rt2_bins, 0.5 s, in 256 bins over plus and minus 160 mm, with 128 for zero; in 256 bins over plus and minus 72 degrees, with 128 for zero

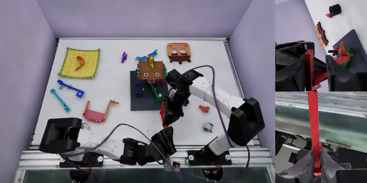R 124 -82 145, -36 40 -84, -28 -91 -31, 8. L 85 -96 150, 48 -79 -39, -13 37 -92, 25. Camera -164 54 954, 49 -2 -87, -2 -100 1

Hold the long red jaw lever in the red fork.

0 128 128 128 128 128 128 255 128 128 128 128 128 128 180
